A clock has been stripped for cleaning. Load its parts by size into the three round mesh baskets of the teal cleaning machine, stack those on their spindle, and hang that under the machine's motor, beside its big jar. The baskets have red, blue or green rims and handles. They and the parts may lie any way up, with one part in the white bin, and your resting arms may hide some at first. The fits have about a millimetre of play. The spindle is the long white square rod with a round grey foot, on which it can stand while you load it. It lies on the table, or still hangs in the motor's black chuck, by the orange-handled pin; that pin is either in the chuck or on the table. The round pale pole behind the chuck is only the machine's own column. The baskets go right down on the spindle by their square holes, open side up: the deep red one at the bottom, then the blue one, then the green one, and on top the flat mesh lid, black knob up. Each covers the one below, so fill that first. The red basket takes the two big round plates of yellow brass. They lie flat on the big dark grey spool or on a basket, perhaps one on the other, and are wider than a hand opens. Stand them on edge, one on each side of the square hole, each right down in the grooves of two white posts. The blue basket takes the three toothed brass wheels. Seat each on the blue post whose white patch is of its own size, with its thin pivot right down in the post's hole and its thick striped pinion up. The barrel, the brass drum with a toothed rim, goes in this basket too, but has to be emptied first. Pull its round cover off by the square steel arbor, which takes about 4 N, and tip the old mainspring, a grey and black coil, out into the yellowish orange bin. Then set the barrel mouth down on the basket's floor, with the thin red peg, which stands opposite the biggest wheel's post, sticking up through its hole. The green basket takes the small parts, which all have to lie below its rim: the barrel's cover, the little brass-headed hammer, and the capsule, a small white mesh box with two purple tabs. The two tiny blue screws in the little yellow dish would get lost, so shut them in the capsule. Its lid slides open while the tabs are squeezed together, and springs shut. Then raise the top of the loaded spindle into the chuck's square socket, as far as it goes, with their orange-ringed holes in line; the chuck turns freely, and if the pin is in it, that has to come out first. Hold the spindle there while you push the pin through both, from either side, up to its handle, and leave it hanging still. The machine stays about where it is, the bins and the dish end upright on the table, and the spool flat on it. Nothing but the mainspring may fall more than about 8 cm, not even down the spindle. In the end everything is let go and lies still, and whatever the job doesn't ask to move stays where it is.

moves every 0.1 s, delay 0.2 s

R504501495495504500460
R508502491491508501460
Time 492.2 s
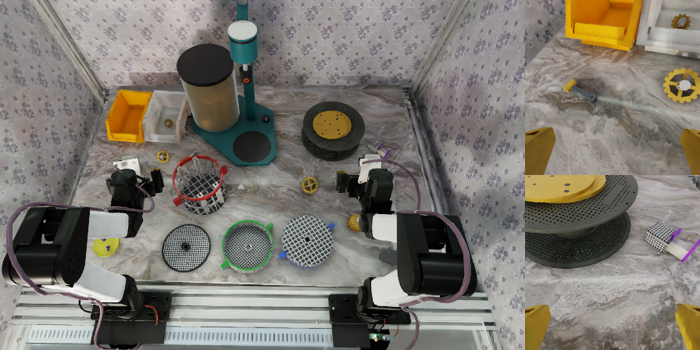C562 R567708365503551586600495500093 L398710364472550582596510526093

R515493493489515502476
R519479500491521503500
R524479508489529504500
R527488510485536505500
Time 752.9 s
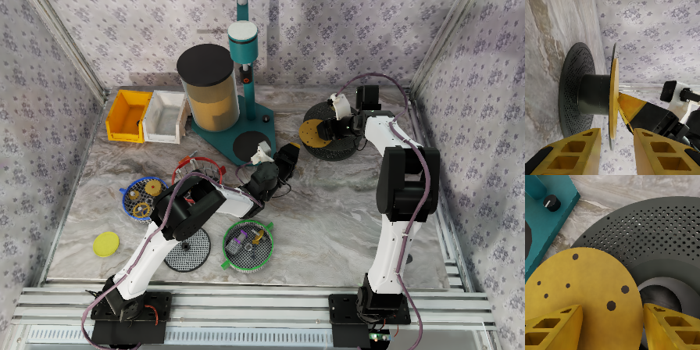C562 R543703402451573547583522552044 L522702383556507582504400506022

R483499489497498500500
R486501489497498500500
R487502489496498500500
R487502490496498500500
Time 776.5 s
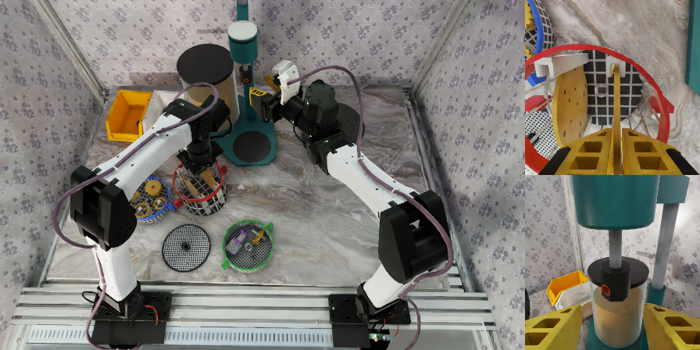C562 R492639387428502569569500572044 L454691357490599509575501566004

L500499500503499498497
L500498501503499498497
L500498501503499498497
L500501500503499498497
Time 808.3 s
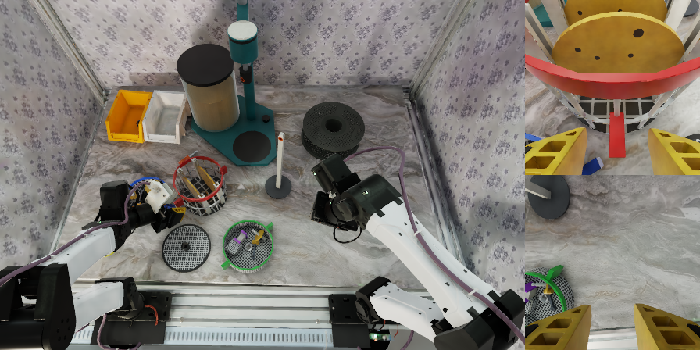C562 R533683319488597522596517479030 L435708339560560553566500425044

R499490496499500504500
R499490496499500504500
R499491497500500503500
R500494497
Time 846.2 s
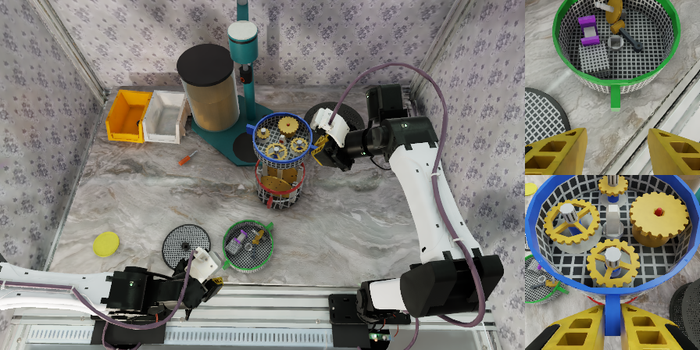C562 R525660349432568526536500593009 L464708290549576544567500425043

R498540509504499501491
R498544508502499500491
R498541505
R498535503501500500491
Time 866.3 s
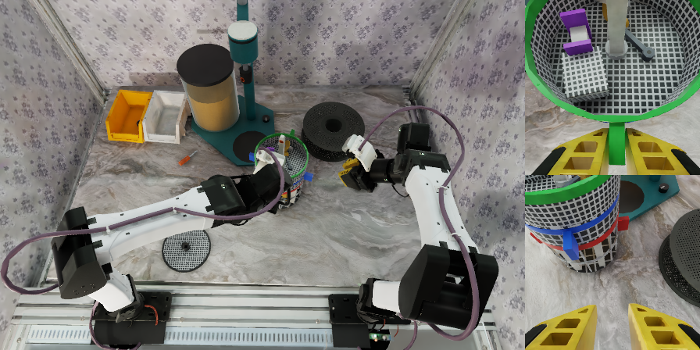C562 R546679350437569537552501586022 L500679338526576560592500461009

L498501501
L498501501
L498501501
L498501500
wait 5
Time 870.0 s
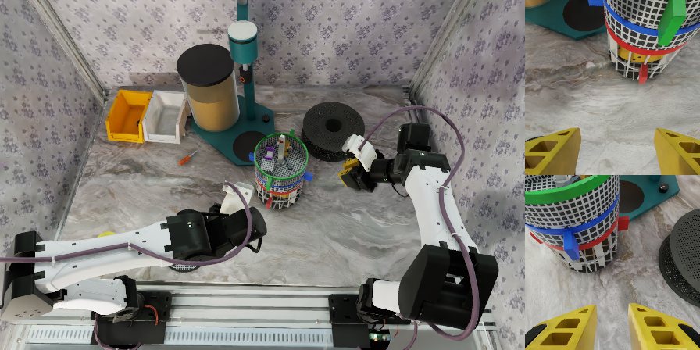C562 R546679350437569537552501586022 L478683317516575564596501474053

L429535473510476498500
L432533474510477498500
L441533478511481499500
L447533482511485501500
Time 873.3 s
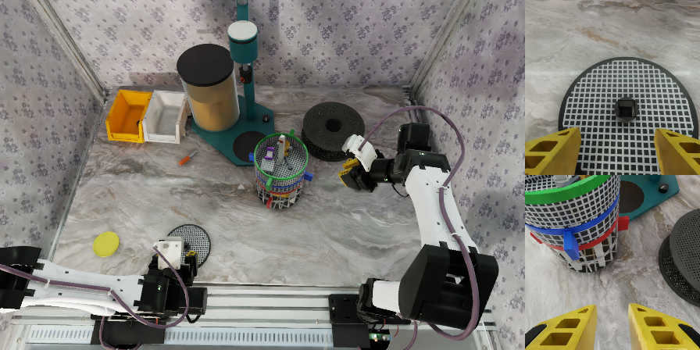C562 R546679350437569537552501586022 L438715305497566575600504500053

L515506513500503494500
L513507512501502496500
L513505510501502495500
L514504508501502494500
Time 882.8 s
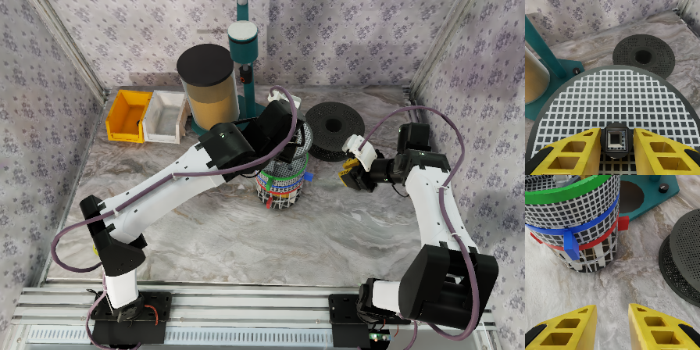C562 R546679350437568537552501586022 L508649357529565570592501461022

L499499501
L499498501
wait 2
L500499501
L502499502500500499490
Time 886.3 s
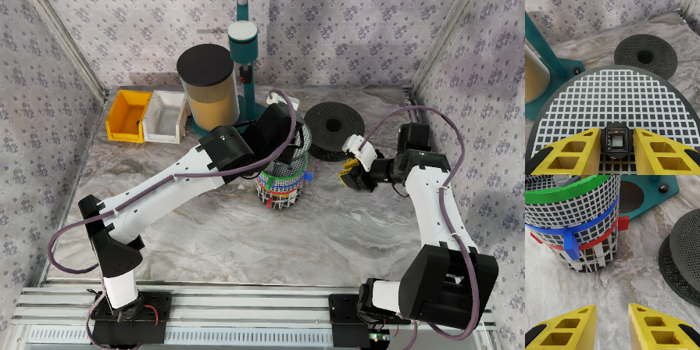C562 R546679350437568537552501586022 L508651358529565570592500462022

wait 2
L503498501501500499490
L506498502502500497490
L507504503503501497490
L509509503504501496490
L508518502503501496490
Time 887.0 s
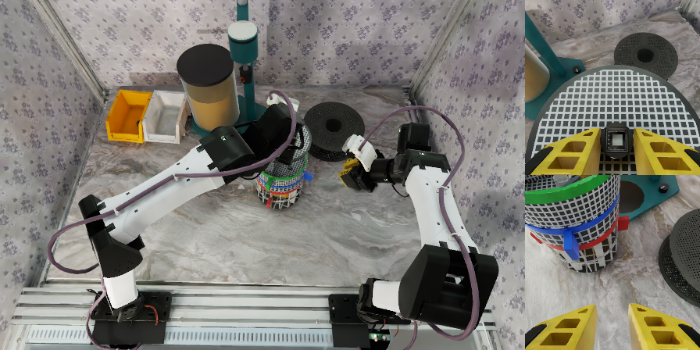C562 R546679350437568537552501586022 L508653358528566570592501462022

L507520501504501496490
L505519501504500496490
L504518500503500497490
L504512501503500498490
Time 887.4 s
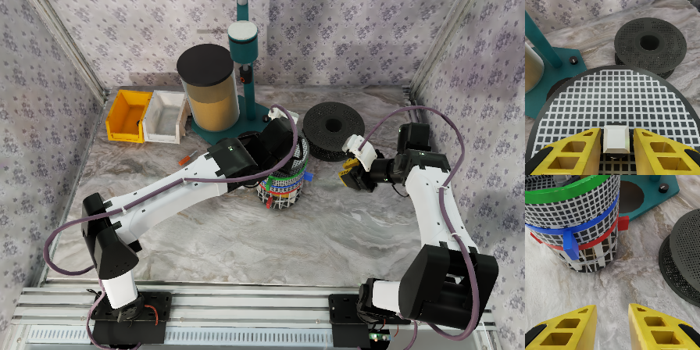C562 R546679350437568537552501586022 L507664357528567569592502461022

L503508501503500498490
L501503502503500498490
L499502501502499499490
hold
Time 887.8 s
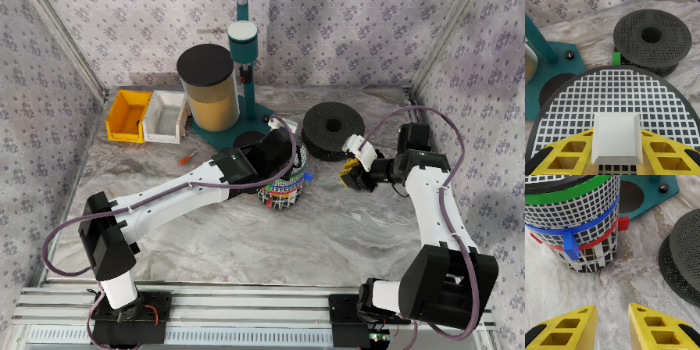C562 R546679350437568537552501586022 L508669357528566569592501461022

hold
hold
hold
L500501501501500500514
L499501501501499500514
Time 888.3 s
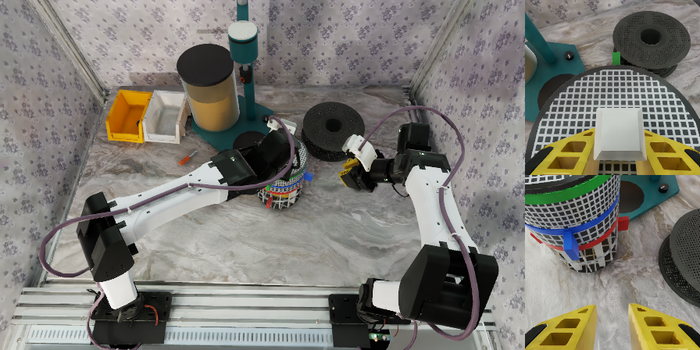C562 R546679350437568537552501586022 L508669357529566570592500461022

L499501501501499501512
hold
hold
hold
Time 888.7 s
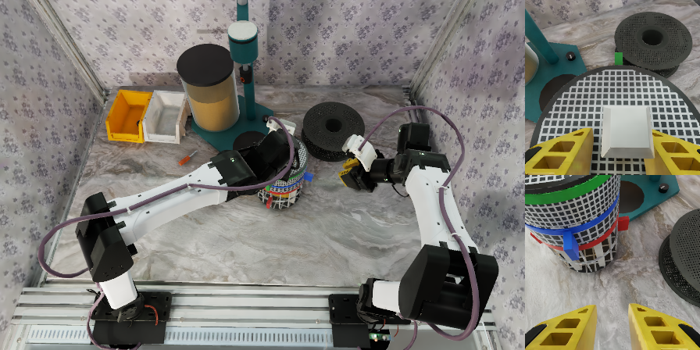C562 R546679350437568537552501586022 L507669357528565570593501462034

hold
hold
hold
hold
hold
hold
L502501500
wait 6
R487490502505497507523 L498496496499500502514
R476479504510495515523 L495491491498500504514
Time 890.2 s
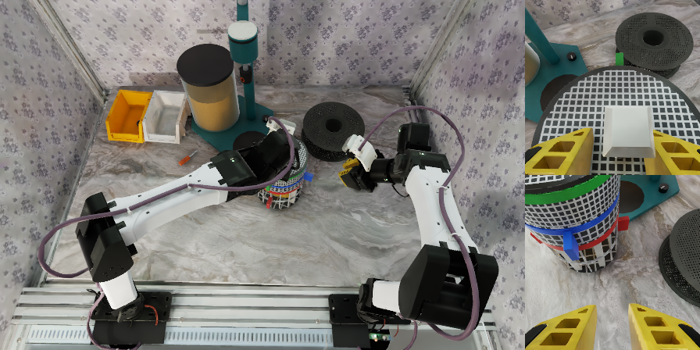C562 R546679350437568537552501586022 L507669357528565571593501462034

R466467506516493522513 L496481486498503503507
R461458507520491526500 L498473483498506500500
R458455505521490527500 L484471489498509499500
R458454502520489527500 L470469494499512499500
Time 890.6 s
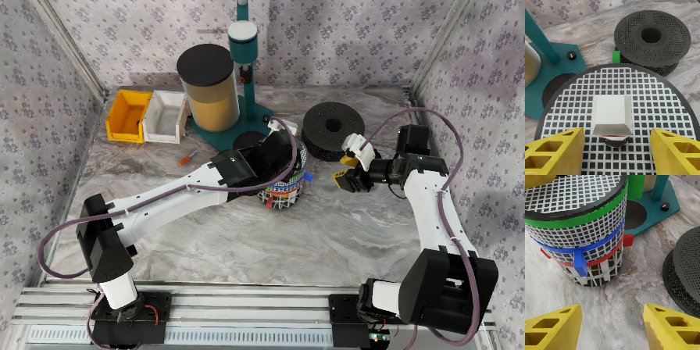C562 R540674350427555540549502587045 L507667355527567569592503461047

R462459500518490525500 L455465501503515495500
R466460500517491522500 L441467510506515493500
R471469501514493519500 L437485513506516493500
R473476502511495516500 L442497513507518493500
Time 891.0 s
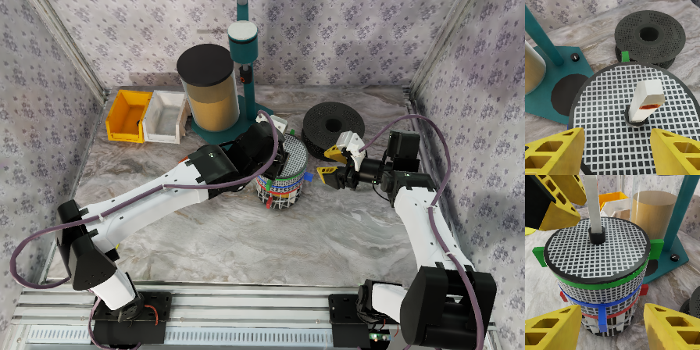C562 R529667350413531540542501591045 L494662356533567567589503454047

R474480506508497512500 L445513510506520495500
R475480511508499509500 L446520508506521495500
R480485511506499505500 L446520508508522495500
R486494509504500503500 L447517509510522495500
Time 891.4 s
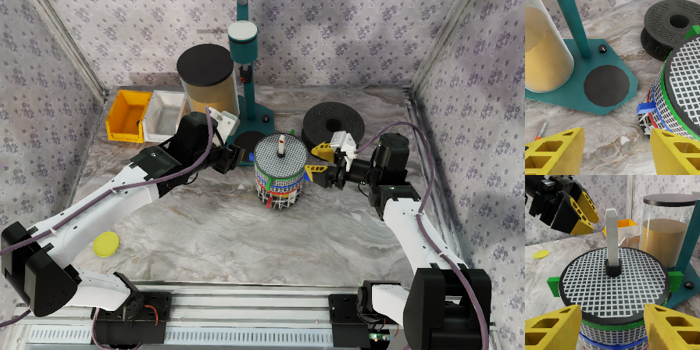C562 R521662350408517536537502593045 L469670361537567564585503448047

R493498508503502501500 L448520512510521495500
R496498508504502501500 L449525514510521495500
R498499508504503500500 L451531514511520496500
R498500508503503500500 L453540513510519496500
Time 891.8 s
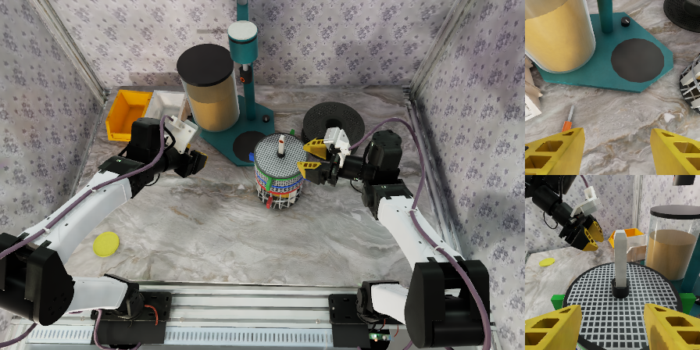C562 R518661350407514534535503594045 L444682366542567561581502442047

R498500507503503500500 L459550510507516497500
R498500507503503500500 L463553508506514496500
R499500506503502500500 L476546509506512496500
R500500504 L485540510505511495500
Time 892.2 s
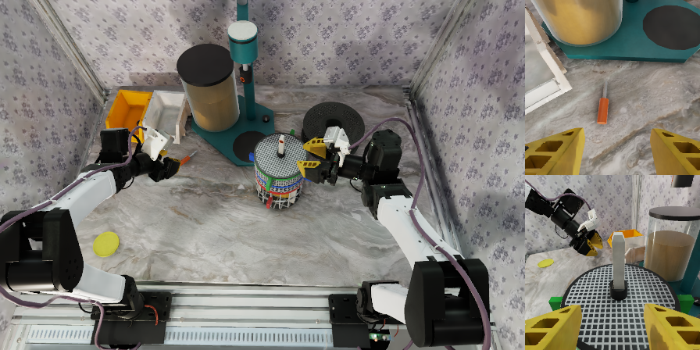C562 R518661351407514535536502593045 L425701371546567558578502437047

R500501502 L501520508506510495500
L510505506506508494500
L511491505507507494500
L510489503506506494500
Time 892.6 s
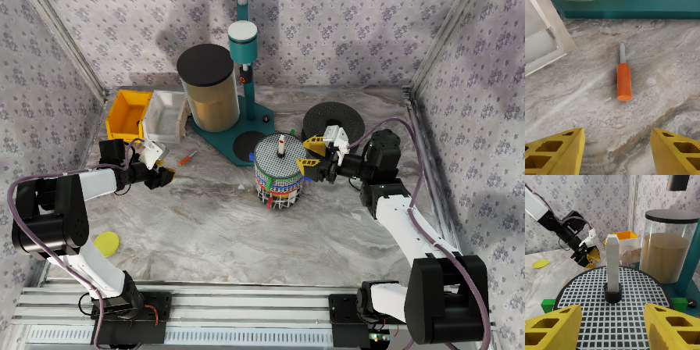C562 R518661352408513537537500593045 L420715373548568555575501434047

L509492500504505494500
L509494499503505495500
L509494498502505495500
L509495498502505494500
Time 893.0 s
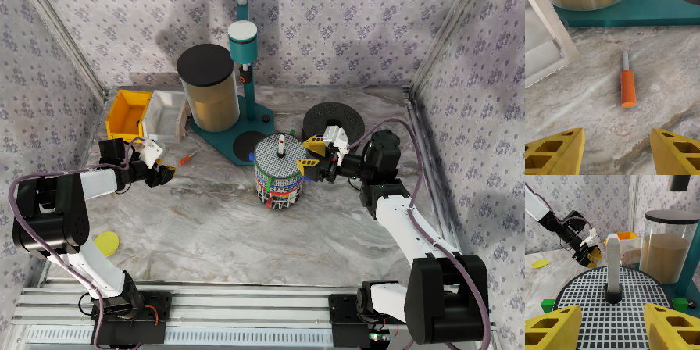C562 R518661352408513537537500593045 L420713374548566558575503434047

L508495498502505495500
L506496498501504496500
L504499498500503497500
L502500498
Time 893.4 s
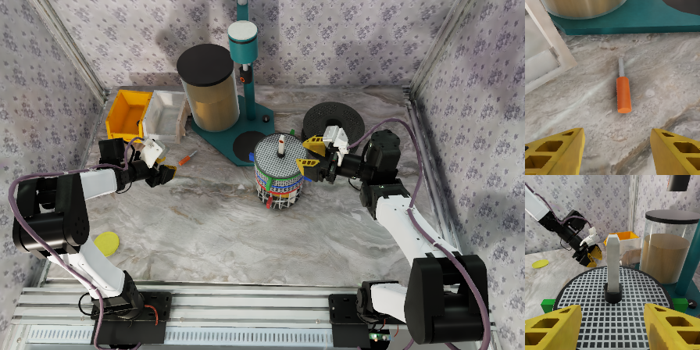C562 R518661352408513537537500593045 L422712374553563557573501431047

hold
hold
hold
L499501500
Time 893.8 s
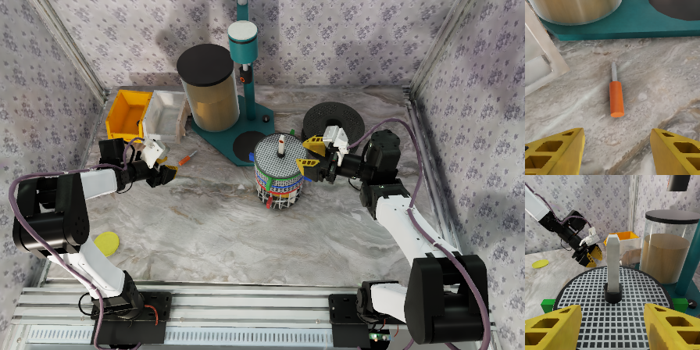C562 R518661352408513537537500593045 L423712374555562556571500430047

L499502500
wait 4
R496494505502501500500 L500505501500496501500
R493487511504502500500 L502509503500492501500
R486488513504502501500 L506510510501492501500
R482486515505502501500 L510510517501492501500
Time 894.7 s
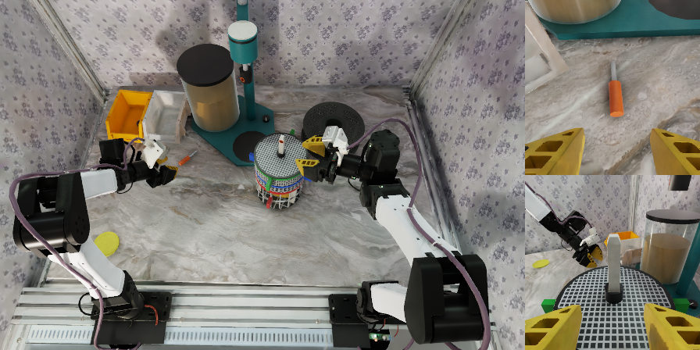C562 R516662352408514536536501593045 L423712374554562557572500431047

R480486515505501501500 L511510520502494501500
R481486514506501502500 L509509521502495501500
R483488512505501502500 L505506521503495502500
R485490510504501502500 L504503520504495502500
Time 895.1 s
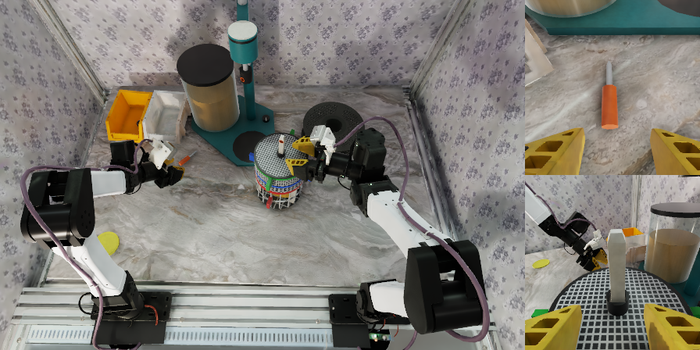C562 R510664354407515535536503593045 L428718376554563556573498432047

R489489509504501501500 L502501516504496502500
R491490507503501501500 L501501514503496501500
R494491506 L499498512503496501500
R496491505 L498498510502496501500
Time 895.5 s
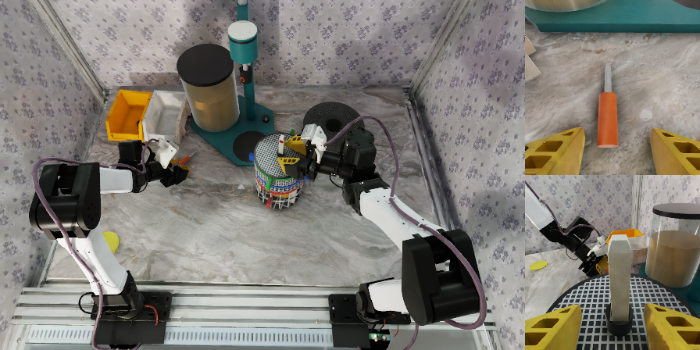C562 R506665355408515535536502593045 L429720379553563557574498433047

R497492505 L498498508502497502500
R498492505 L498498508502497502500
R498492505 L498498508502497502500
R498492504 L498498507502497502500
R498492504 L498498506502497501500
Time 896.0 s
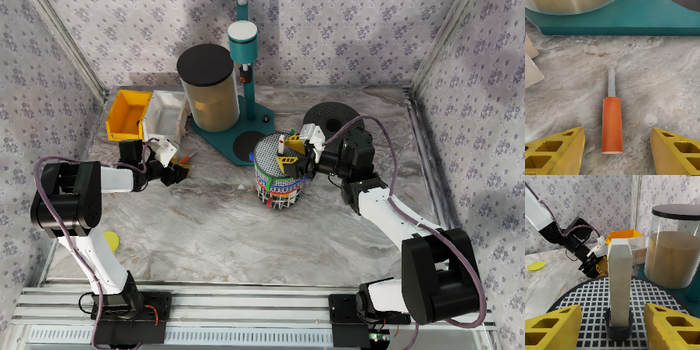C562 R506664356408515536536502593045 L429720380553563557574499433047

R499493502 L499498505
R500493502 L499498504
R500494501 L500499502
R501495501
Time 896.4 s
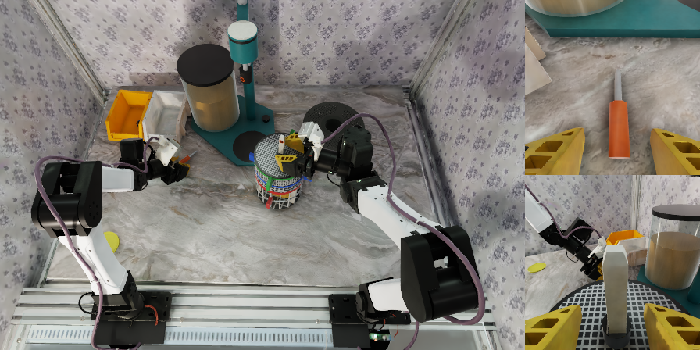C562 R505664357408514535536502593045 L429720381550563559576500435047

R501496501
R500496500
R500497500
R501498500
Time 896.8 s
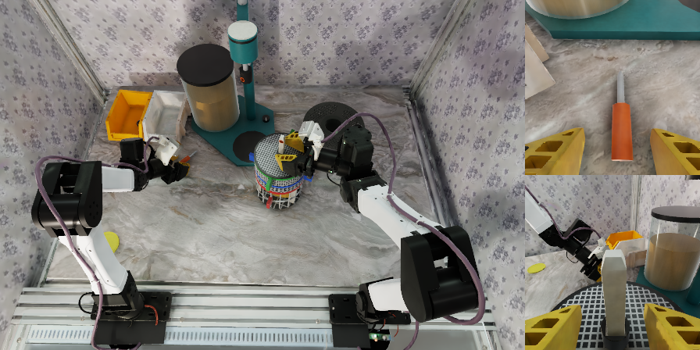C562 R505663357408514536536502593045 L429720381550562560576501435047

R501498500
hold
hold
R500499500501500500460 L500500499500500500460
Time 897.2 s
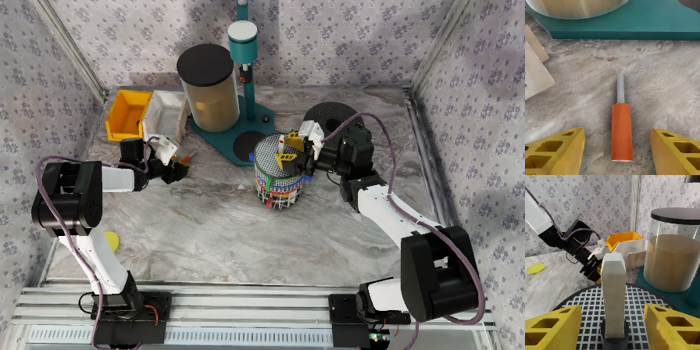C562 R505663357408514536536501593045 L429720381550562560576501435047

R500499500501500500460 L500500499500500500460
R500499500501500500475 L500500499500500500474
R500500499500500500488 L500500499500500500487
R500500499500499500488 L500500499500500500488
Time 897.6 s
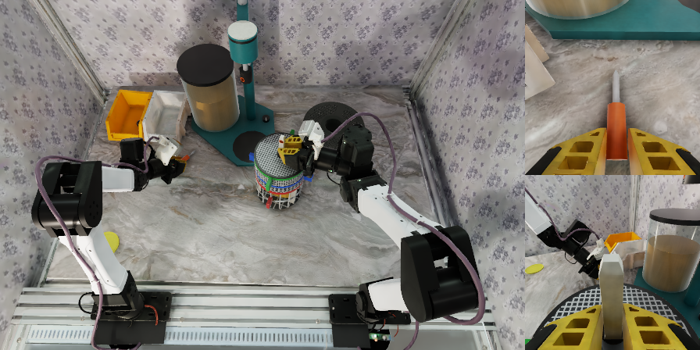C562 R505663357408514536537501593012 L429720381550562560576501435013

R500500499500499500488 L500500499500500500488
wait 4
R501497496499499500490 L500497496498500500490
R501494493497499500490 L501494493496500500490
R501489492496499499490 L501490490495500500490
R501484492495499499490 L501486488494500500490
R500475494496499500490 L502476486494500500490
R500466496 L502467486495500500490
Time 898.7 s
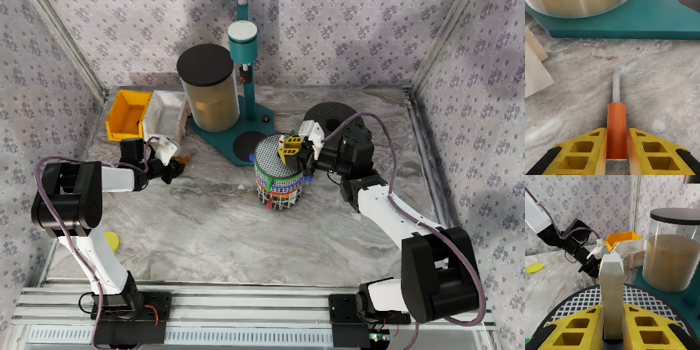C562 R506663357408516536537502593012 L429720380550564558576499435013

R499459498503499502490 L503457487498500500490
R499452499508499504490 L504451488
R498451498512499504490 L504451492502500500490
R498451498513498505490 L503452495503500500490
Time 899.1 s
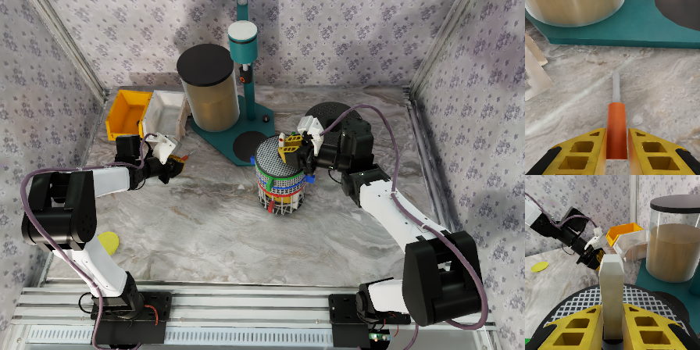C562 R506662357409521535538509592012 L430710377551565557576498435013

R498451497514498505490 L501466497
R499451497515498506490 L501477498501499500490
R498451497516498506490 L501486498
R498451497516498506490 L500489497
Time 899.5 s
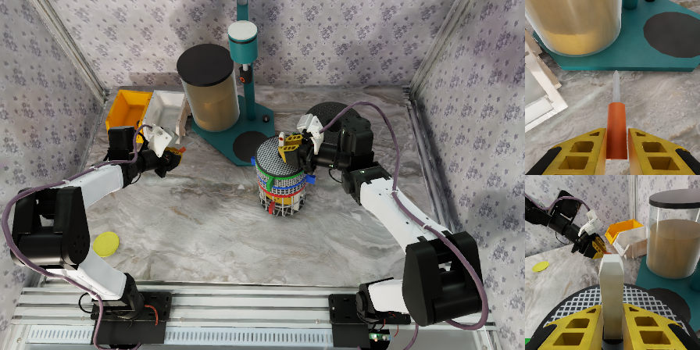C562 R506662357409522535538511592012 L431700377551562559575501434013

R498451497516498506490 L499488497
R499453497516498505490 L498488498
R498459497515498505490 L498488498
R498471498512498504490 L499488498
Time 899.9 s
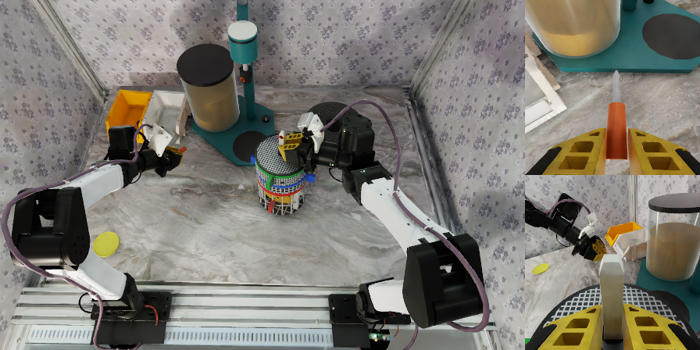C562 R506657357409520536538509592012 L431700377551562559575500434013

R498486499507498502490 L499488499
R499496501504499501490 L499491500
L499495501
R499500502
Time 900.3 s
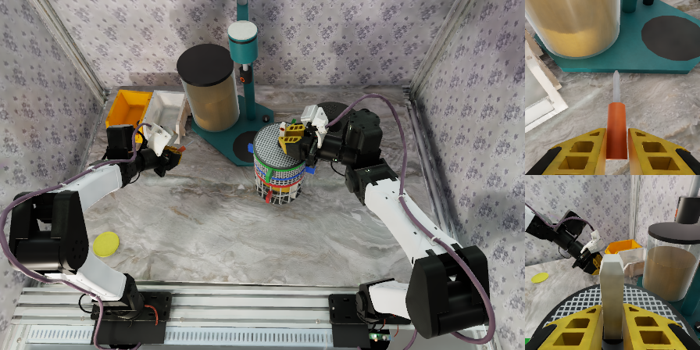C562 R505650356408514536537502593012 L431698376551562560576501435013

R500501503
R500503503
R500504502
R500505502
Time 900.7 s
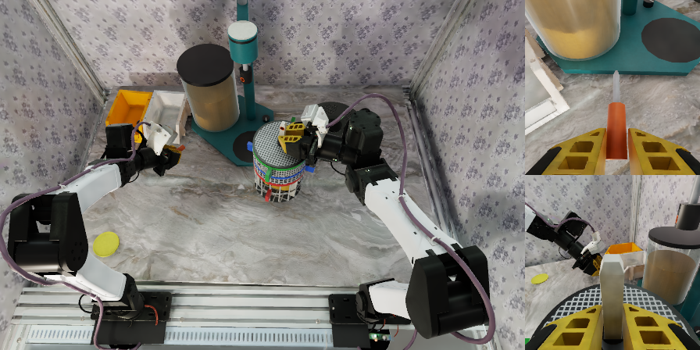C562 R505649356407512536536500593012 L431697376551562559576500435014

R500505502
R501505502
R501506514500505500490 L508497493494501495490
R501506526501509500490 L516494486488501489490
R501505538501515500490 L526478484484501484490
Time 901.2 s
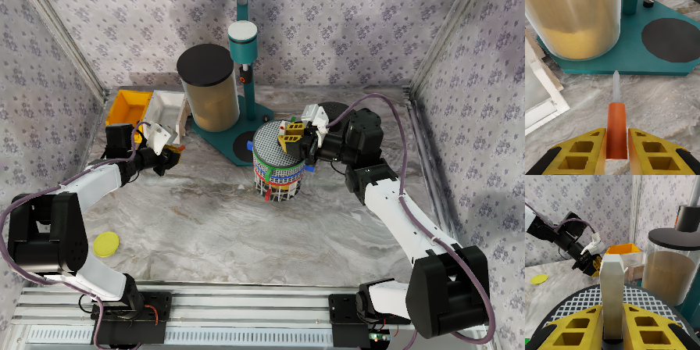C562 R505649357407512536536499593012 L431697376551563559576500435014

R502502546500519500490 L536463482483501481490
R500494550502521501490 L545443484483501477490
R497487551504521502490 L548433485483501475490
R493485547505518502490 L549431484481500474490
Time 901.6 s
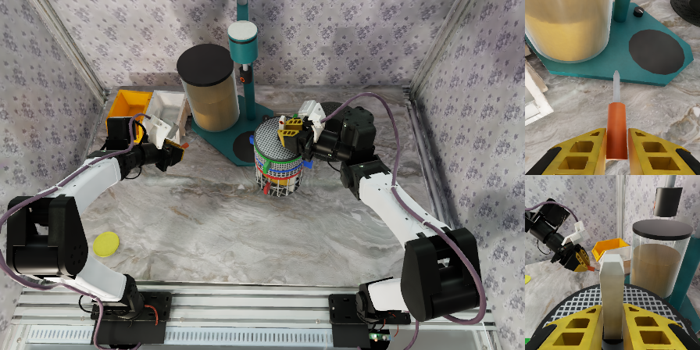C562 R505654367413515547548502588012 L439687375558562553576482438014

R491486543505516503490 L548434483479500474490
R488488537504512503490 L548443485477500475490
R486490531504510503490 L547448488477500476490
R483490527504507503490 L545455493480501479490
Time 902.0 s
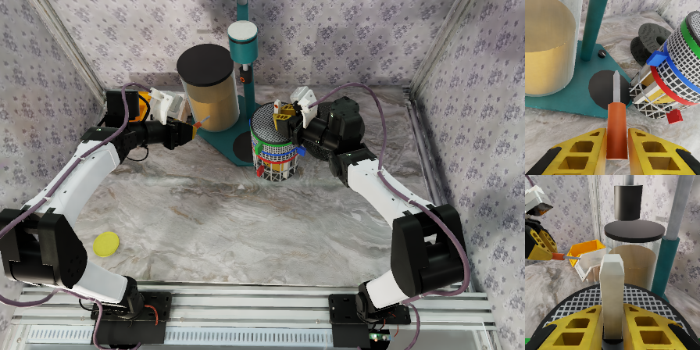C562 R502655379420515558558501581012 L453662375570553547570459442014

R482489524505505503490 L543462498482502481490
R483487522506504503490 L535480507485501487490
R484486520507504504490 L528495513487499492490
R487487517507504504490 L519501512491500496490
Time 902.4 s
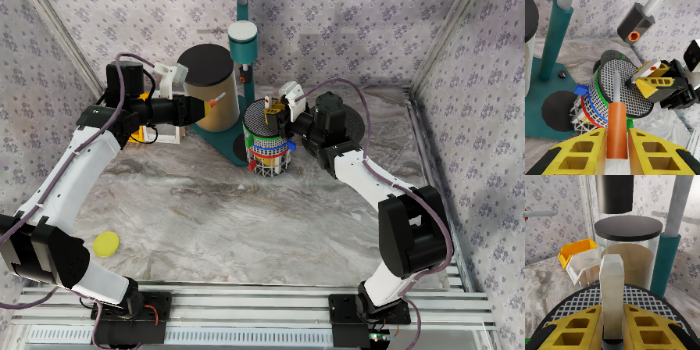C562 R496659385421517559560502580012 L466642374579543544561442446014

R490488515507504504490 L513501510496500497490
R493490511506504503490 L508504507
R495494508504504502490 L505508506
R497494507503504502490 L505509507
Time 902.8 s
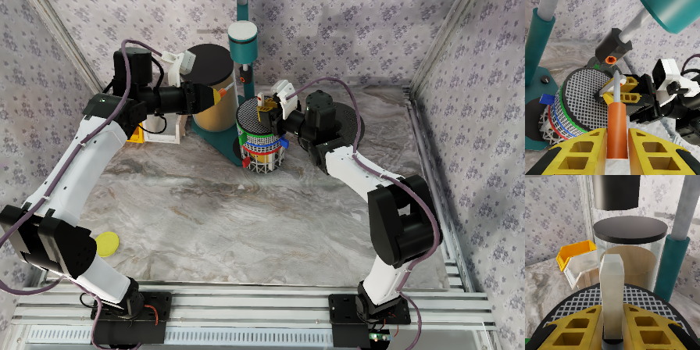C562 R492660388420515559559501580012 L470638376581541542559436450014

R498494506503503502490 L504509507
R498494506503503502490 L504509507
R498493506503503502490 L504509507
R498493506503503502490 L504510506499501501490
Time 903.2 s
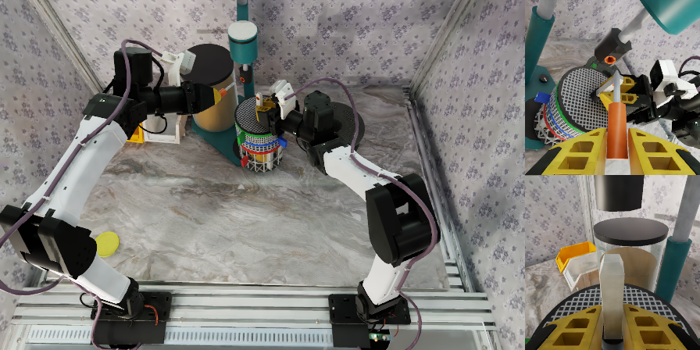C562 R491660388421515559560501580012 L470638376581541542558436450014

R498494506502503501490 L503509504498501501490
R499493505502503501490 L502505503
R500494504502503501490 L500499500
R501494503 L500498499
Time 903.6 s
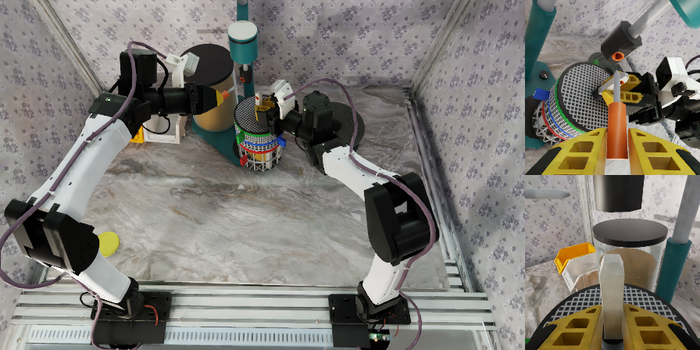C562 R491660389421514560561501580012 L471642377581543541559435452014

R501494502
R501494501
R501494501
R500494500
